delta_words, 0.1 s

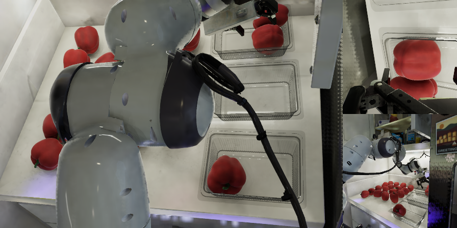R 80 746 774, 44 89 10, -89 42 18, 87. Camera 848, -17 80 57, 98 21 0

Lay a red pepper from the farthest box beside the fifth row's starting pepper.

R left 1 away 2 tipaway 0
